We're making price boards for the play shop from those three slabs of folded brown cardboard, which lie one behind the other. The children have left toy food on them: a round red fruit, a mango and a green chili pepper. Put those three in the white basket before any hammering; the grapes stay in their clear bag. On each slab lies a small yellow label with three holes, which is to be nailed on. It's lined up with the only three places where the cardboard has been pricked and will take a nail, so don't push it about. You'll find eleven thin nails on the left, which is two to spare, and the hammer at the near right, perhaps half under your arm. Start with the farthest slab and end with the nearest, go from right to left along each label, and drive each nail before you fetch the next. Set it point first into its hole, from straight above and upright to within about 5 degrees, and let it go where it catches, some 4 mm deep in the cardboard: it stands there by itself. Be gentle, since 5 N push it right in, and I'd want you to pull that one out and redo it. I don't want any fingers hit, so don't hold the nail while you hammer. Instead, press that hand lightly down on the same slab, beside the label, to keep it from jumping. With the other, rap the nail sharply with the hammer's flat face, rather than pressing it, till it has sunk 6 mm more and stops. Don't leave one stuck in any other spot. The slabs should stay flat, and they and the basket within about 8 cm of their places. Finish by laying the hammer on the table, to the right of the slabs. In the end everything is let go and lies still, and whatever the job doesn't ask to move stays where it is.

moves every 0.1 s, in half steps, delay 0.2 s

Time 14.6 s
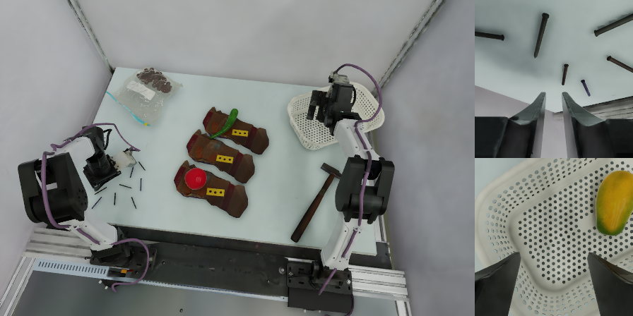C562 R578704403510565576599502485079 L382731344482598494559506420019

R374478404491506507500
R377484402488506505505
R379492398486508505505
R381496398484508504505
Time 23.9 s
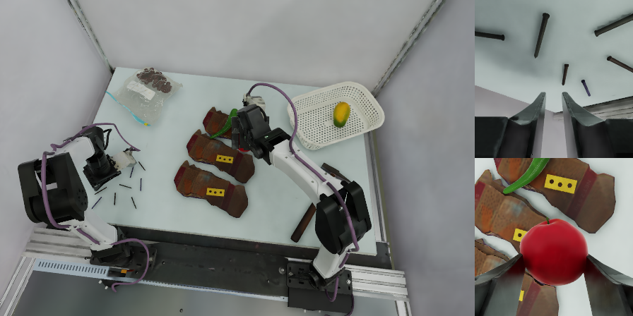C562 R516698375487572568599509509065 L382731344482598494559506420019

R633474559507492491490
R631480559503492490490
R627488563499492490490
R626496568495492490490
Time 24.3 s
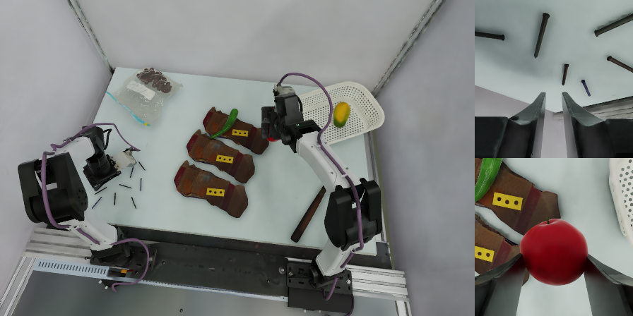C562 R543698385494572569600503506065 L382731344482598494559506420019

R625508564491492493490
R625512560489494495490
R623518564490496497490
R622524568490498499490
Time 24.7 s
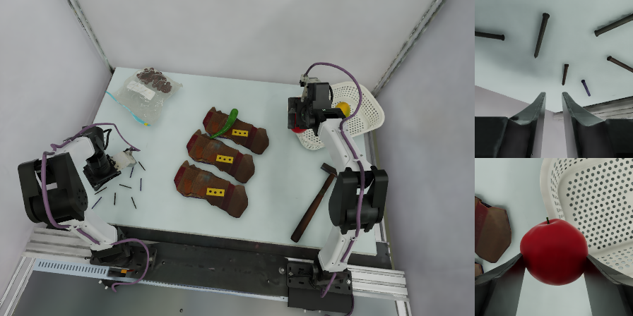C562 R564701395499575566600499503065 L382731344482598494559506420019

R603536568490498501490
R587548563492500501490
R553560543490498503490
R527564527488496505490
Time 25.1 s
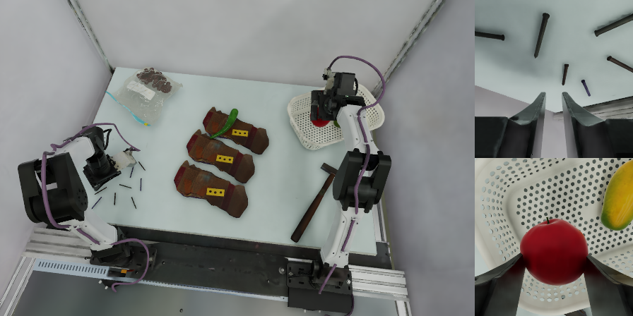C562 R586708407503579561600497499065 L382731344482598494559506420019

R506554516490494505490
R499544510492494505490
R495528507494496505490
R495516509498496504490
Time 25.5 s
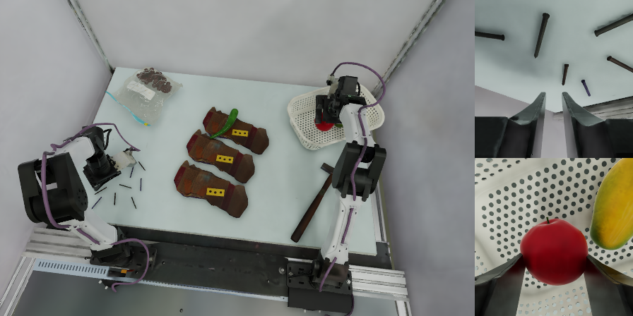C562 R592723410503584554600498498065 L382731344482598494559506420019

R495510507498496504490
R494516503496496504490
R496514504498498504490
R497516506
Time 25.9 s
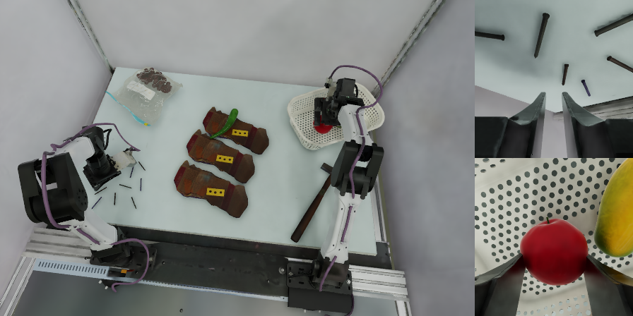C562 R592726411502585552600498499065 L382731344482598494559506420019

R496514504
R496514504
R496514500498498504522
R496514500498498504522
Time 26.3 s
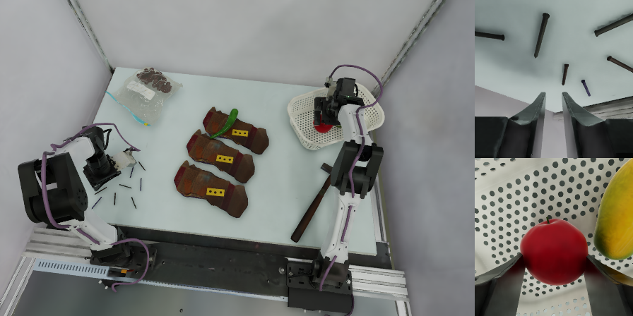C562 R592726411502585552600498499065 L382731344482598494559506420019

R496514500498498504520
R496506500
R496488504
R497478506
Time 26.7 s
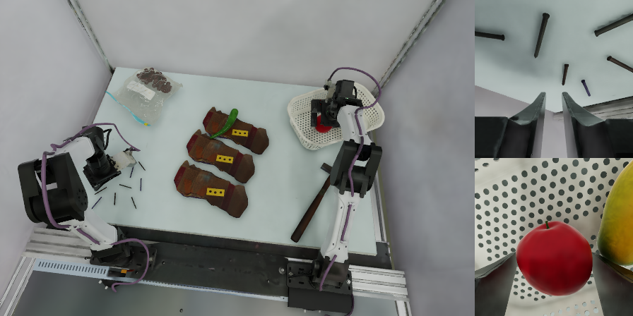C562 R592731411501587550600500499085 L382731344482598494559506420019

R499478506
R498478504
R500478504
R500480504
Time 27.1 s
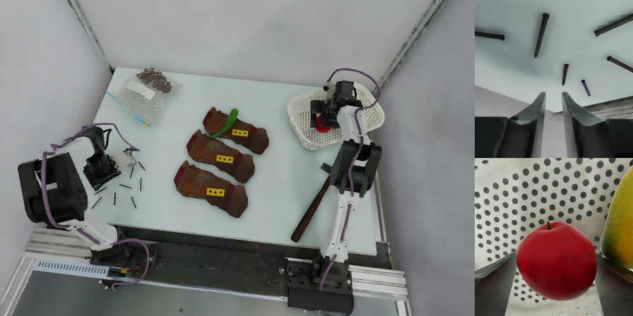C562 R592731411500587550600501499085 L382731344482598494559506420019

R500480504
R500480504
R500480504
R500482504
R500488502
hold
R500506500
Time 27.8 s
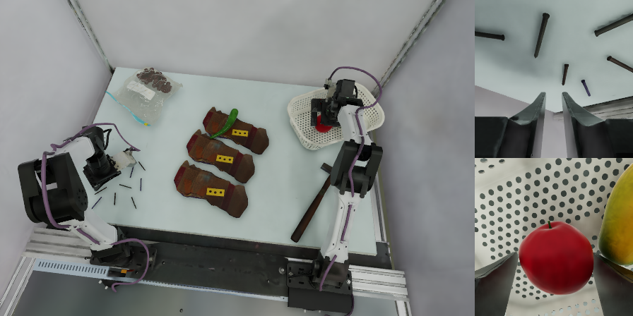C562 R592728411500586552600500499085 L382731344482598494559506420019

R500510498
R500510498
R500510498
R500510498
R500510498
R500510498
R500508498
R500508498
R500508498
R500508498
R502482504504504498500
R503456512512506497500
R493408529526514495500
R480360544542522496500
R438338539552532499500
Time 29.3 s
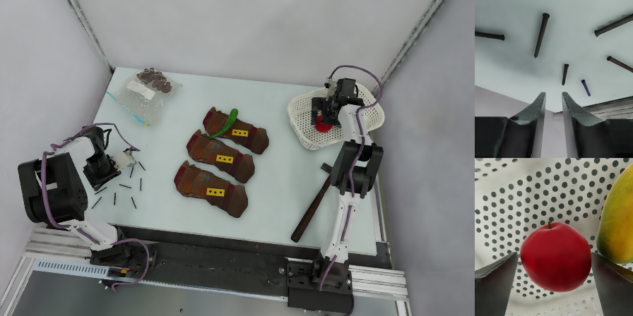C562 R592727412500585553600500499085 L382731344482598494559506420019

R397334531557538502500
R354366511551536505500
R339400502543536508500
R344436492535536508500
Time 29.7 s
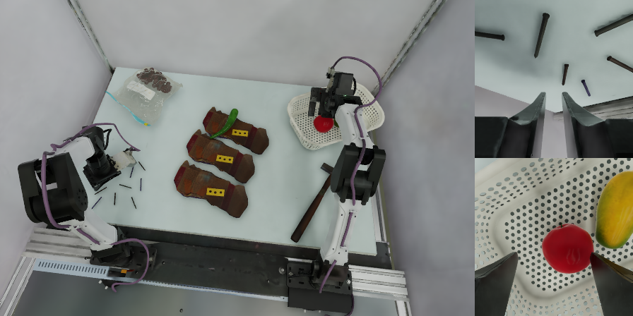C562 R581708413509573568599499487085 L382731344482598494559506420019

R358452486529538509500
R367462477523540506467
R368462471520540502467
R368460467520538498476
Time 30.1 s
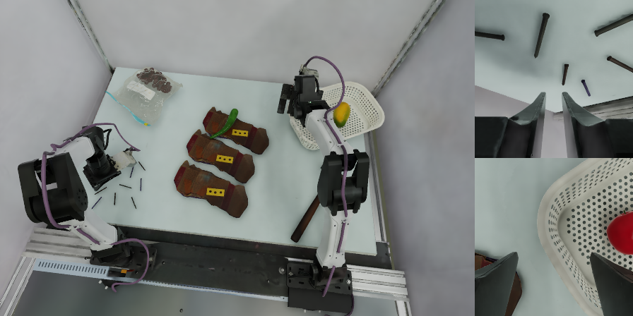C562 R557704411513567573598503479081 L382731344482598494559506420019

R370464463518538496500
R368466467515534492500
R367476475515532490500
R369508479507524487500
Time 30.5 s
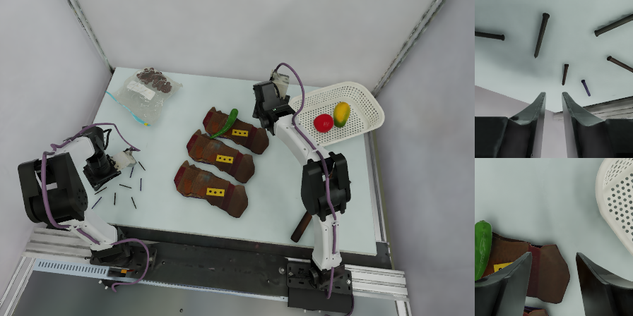C562 R532701405521562575596503471052 L382731344482598494559506420019

R375538475498518484500
R391548491499512488500
R404546508503510492500
R445550512501510492500
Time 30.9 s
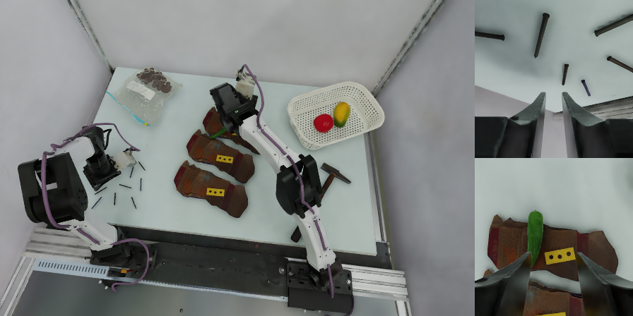C562 R503700404525557578595503468052 L382731344482598494559506420019

R475554509499510492500
R506558497495510488500
R512552495495510488500
R510536497499510490500
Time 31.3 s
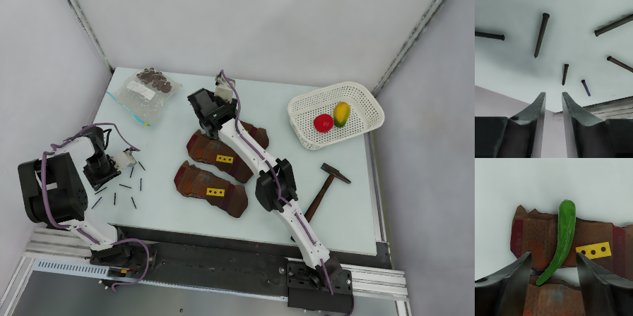C562 R493706406524557579595503468052 L382731344482598494559506420019

R510536497499510490500
R506530497499508492500
R504518500502506496500
R502508500504506496500
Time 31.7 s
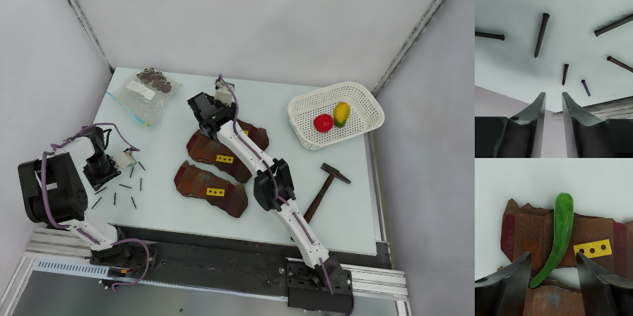C562 R494712405527559577595499468052 L382731344482598494559506420019

R504504500504506498500
R504504500504506498500
R504504500504506498500
R504504498504506496500
R504502500504506498500
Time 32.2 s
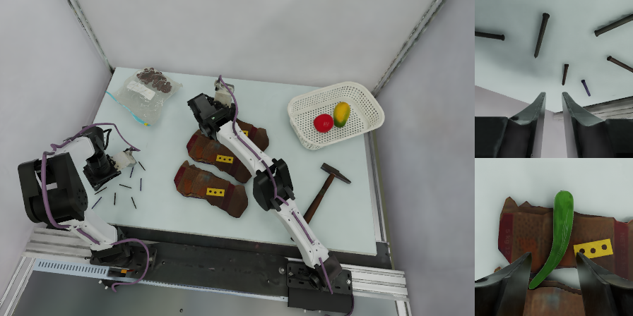C562 R494713405527559576595499468052 L382731344482598494559506420019

R504502500504506498500
R504504500
R502506500
R500506498
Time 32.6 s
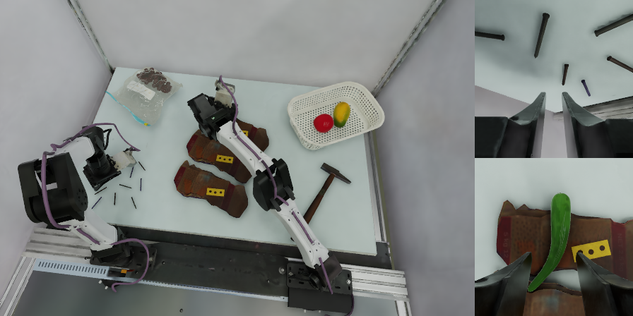C562 R495712406530557577594499465052 L382731344482598494559506420019

R498504498
R496504498
R496504498
R496502498
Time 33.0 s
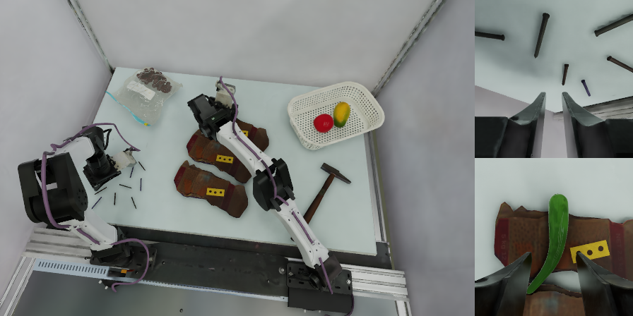C562 R495713406530557577593498464052 L382731344482598494559506420019

hold
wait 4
R501510510500498500500
R502518518502496502500
R507536531
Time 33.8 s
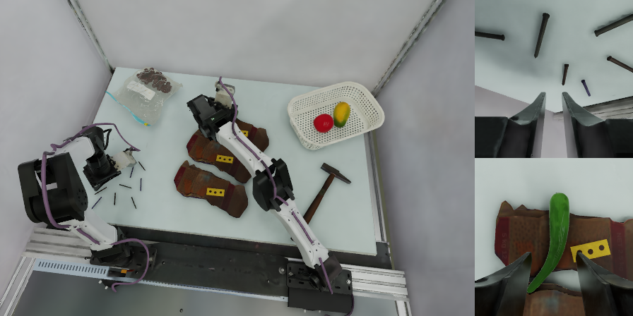C562 R495713406530557577593498464052 L382731344482598494559506420019

R514552541500494500500
R519554548500494500500
R525560552
R527550546
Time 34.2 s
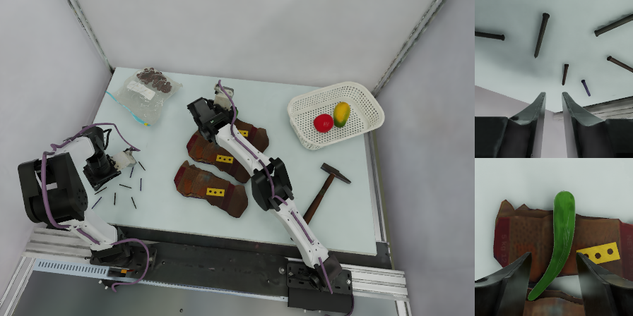C562 R494719408529556578594499465052 L382731344482598494559506420019

R520534540498496502500
R511508531500498504500
R511504527
R518508514
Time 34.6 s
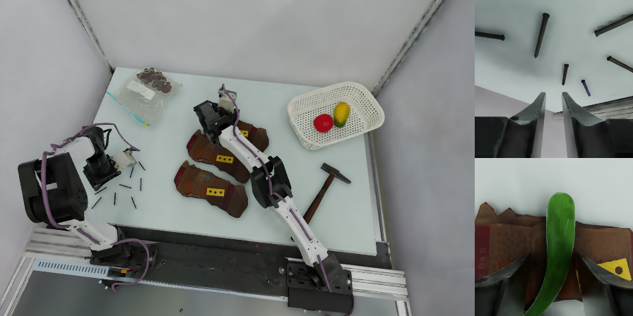C562 R497728413530556577594497465052 L382731344482598494559506420019

R517504506
R517502506
R517502506
R517502506494498499460
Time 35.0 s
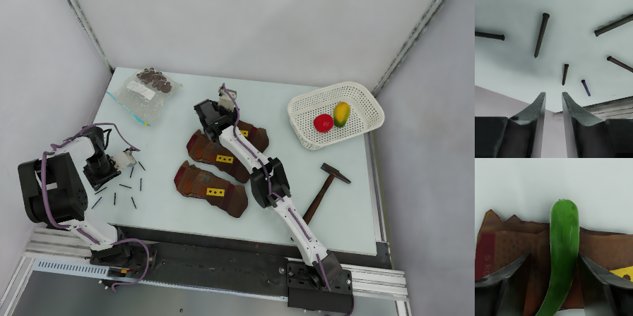C562 R497729414530555578594499465052 L382731344482598494559506420019

R517502506494498499460
R517502504496498498460
R514504501496498498476
R506502497498498498476
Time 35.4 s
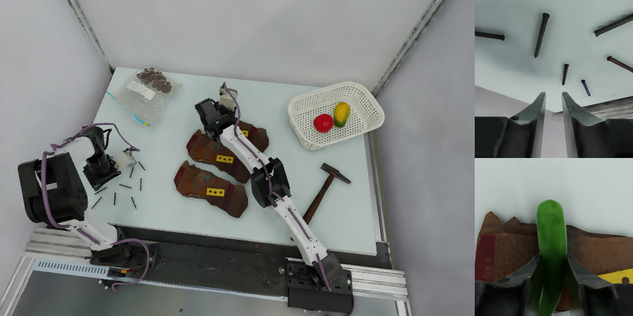C562 R498728415529556577594499465025 L382731344482598494559506420019

R506502497496500498476
R506502497
R506502497
hold
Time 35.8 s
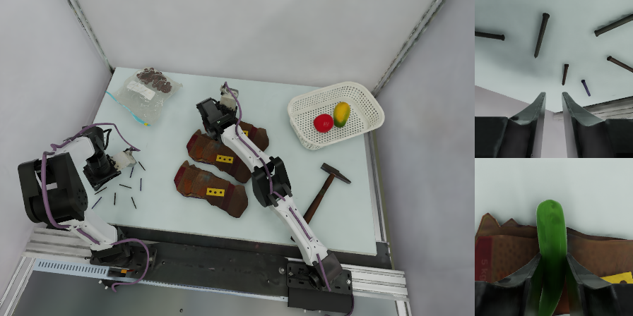C562 R498729415529557577594498466025 L382731344482598494559506420019

hold
hold
hold
hold
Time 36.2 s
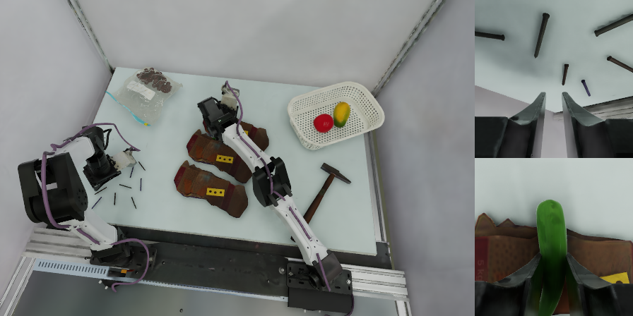C562 R499729415529558576594498466025 L382731344482598494559506420019

hold
hold
R492476505506500503490
R489450511511498507490
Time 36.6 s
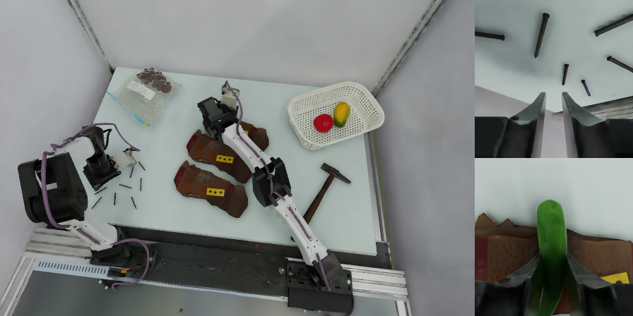C562 R499729415529558576594497466025 L382731344482598494559506420019

R473394527524490516490
R458338543537482526490
R464296540541456528490
R473256535543434528490
R535278512530422517490
R583304506523418510490
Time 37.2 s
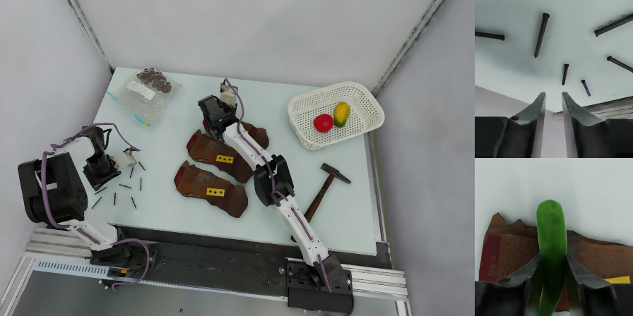C562 R498724415520558579597500475025 L382731344482598494559506420019

R625376483508418495490
R641438467494416484490
R634474456486414479490
R625484447482412478490
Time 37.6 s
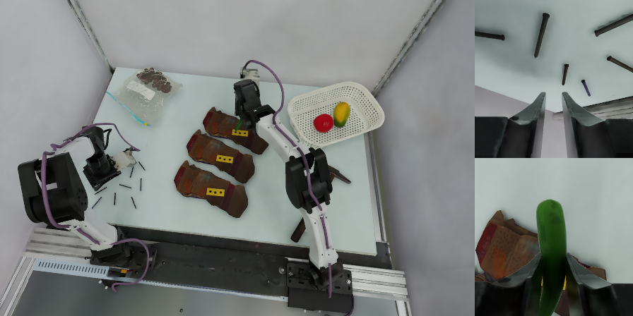C562 R516705414494558581600502505025 L382731344482598494559506420019

R623480441480414480490
R622476439480416482490
R624460475491434487490
R624444517503450492490
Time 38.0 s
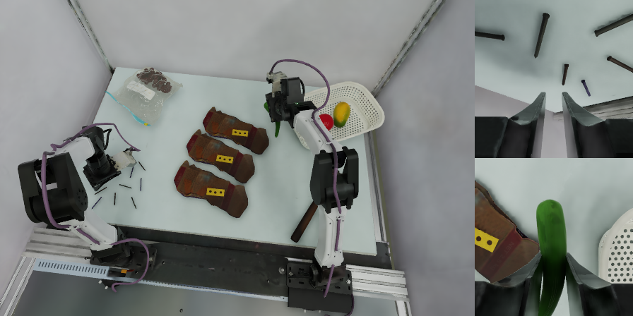C562 R546711407477575562592495540025 L382731344482598494559506420019

R599478540508468497490
R576534536498478500490
R533582509486484503490
R504588500485486508490
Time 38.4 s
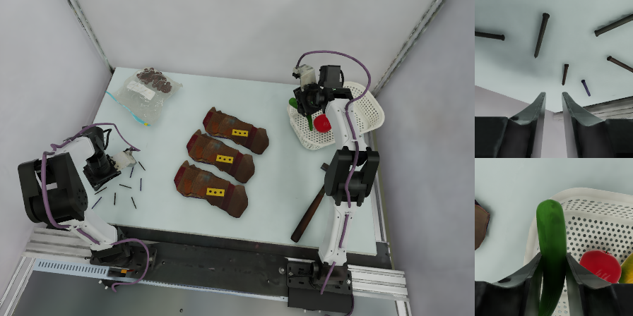C562 R566705412473575560586490551025 L382731344482598494559506420019

R485568495489488509490
R482544500495490509490
R484530504499492508490
R486524503499492508490
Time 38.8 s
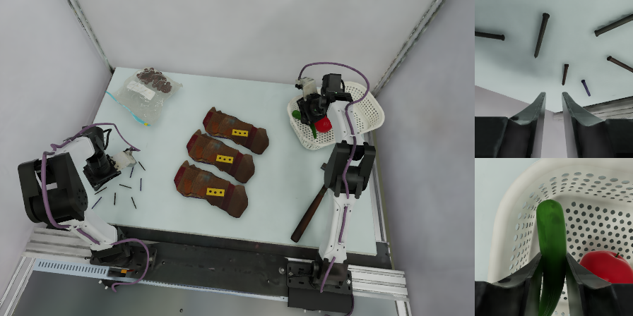C562 R571722411472583549584497554025 L382731344482598494559506420019

R484514506501494508490
R484508506503494508490
R485496510505494508490
R485492514507496507490
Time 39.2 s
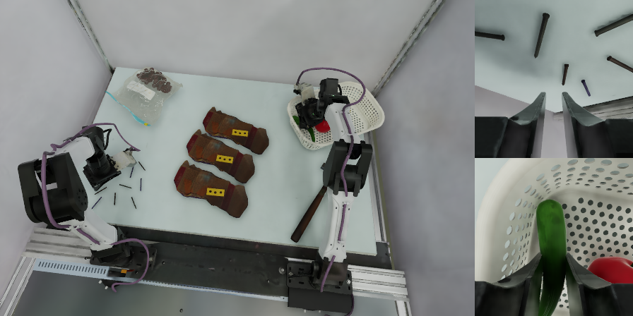C562 R571728410471584546584499554025 L382731344482598494559506420019

R485492514507496507490
R485492514507496507490
R485490514507496507518
R485490512507496507518
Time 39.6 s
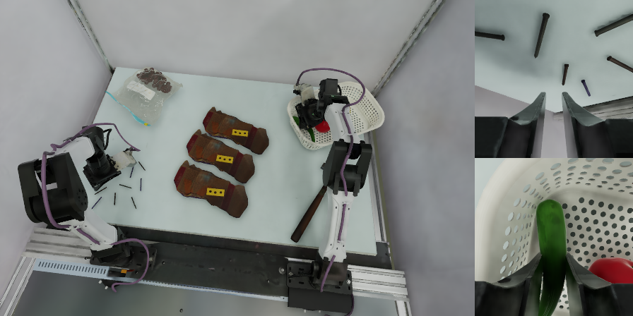C562 R571728410471584545584499554025 L382731344482598494559506420019

R485490512507496507517
R485488512509496507500
R487486511509496507500
R489486511509496505500
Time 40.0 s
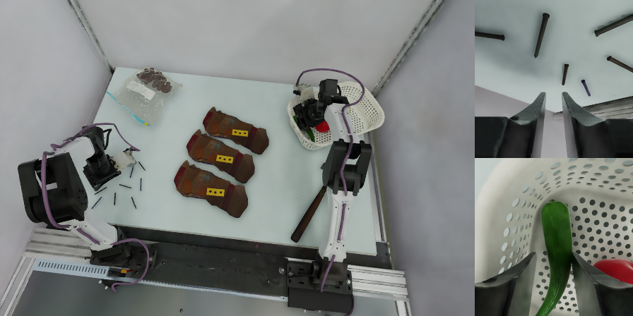C562 R571729410471584545584500554041 L382731344482598494559506420019

R492490505504496504500
R494492501
R498494498
R500494498
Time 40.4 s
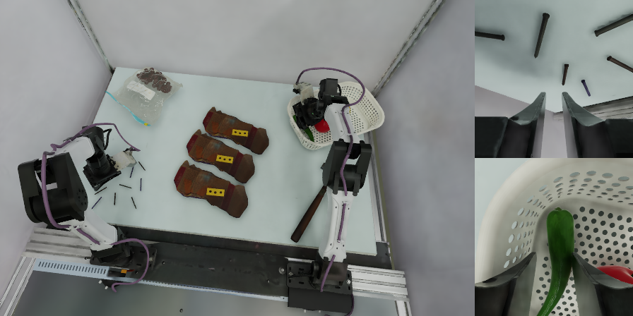C562 R569728412468582547583500556041 L382731344482598494559506420019

R500494498
R500496498
R500496498
R500496498
R500496498
R500496498
R500496498
R500496498
R500496498
R500496498
R500496498
R500496498
R500496498
R500496498
R502494498
R502496500
R502496500
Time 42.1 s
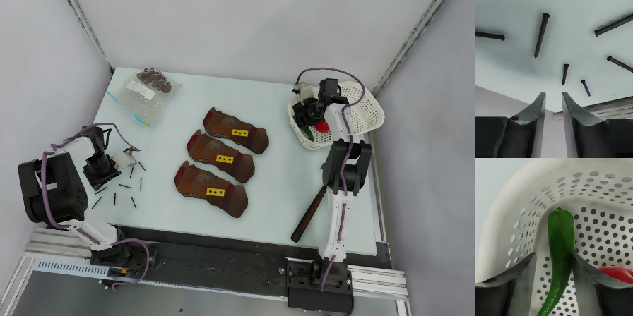C562 R569728411467582547583501556041 L382731344482598494559506420019

hold
R500496502
R501472510508500499500
R502448518516500498500
R512394541534512501500
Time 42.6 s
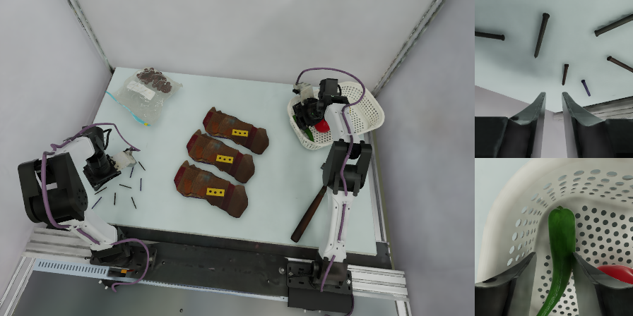C562 R569727411467582547583501556041 L382731344482598494559506420019

R522346562552524501500
R542334538559552508500
R563338506560576516500
R577386452549590523500
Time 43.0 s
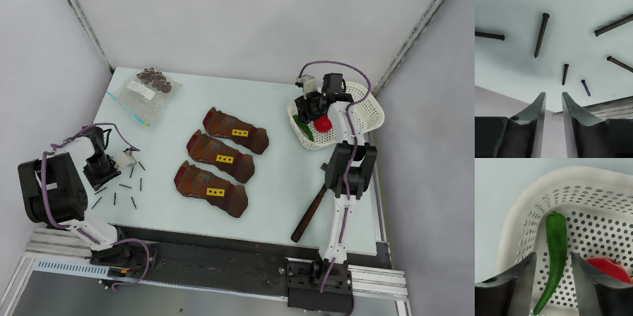C562 R570711414470574561586492551041 L382731344482598494559506420019

R590418432543598528500
R593450424539600528500
R590472418537600528500
R588482415535600527505
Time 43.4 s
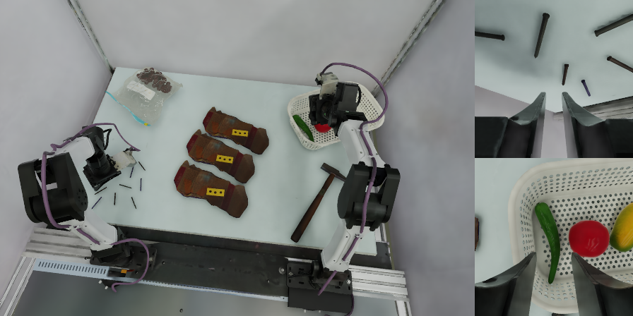C562 R578698397492562578599496513041 L382731344482598494559506420019

R589486408535602525500
R585492407532596521500
R579502403530592517500
R558526418517568510500
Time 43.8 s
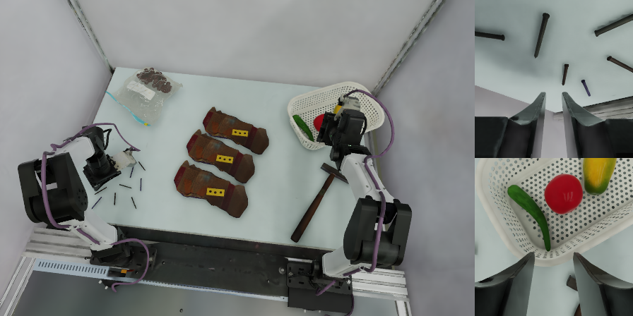C562 R585699380516556581597505477046 L382731344482598494559506420019

R539544432507546507500
R530564457496528504500
R529580473488520503500
R529578489484516502500
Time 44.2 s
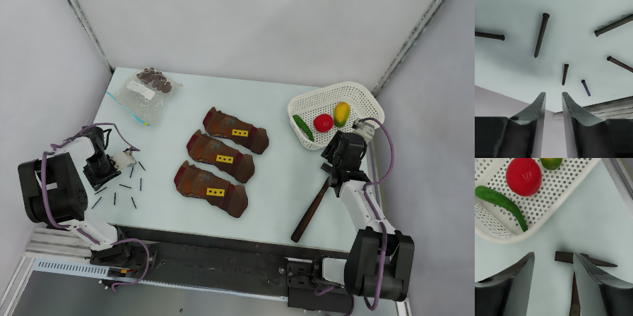C562 R591703364536554576587511452046 L382731344482598494559506420019

R528576497484516502500
R522572500484514502500
R520564500486512501500
R520552502490512499500
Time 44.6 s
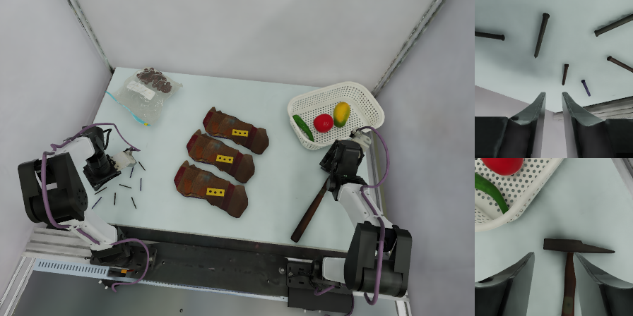C562 R592712361537561570585509448046 L382731344482598494559506420019

R520544502492512499500
R520538500494512499500
R520534500494512499500
R522530500496512498500
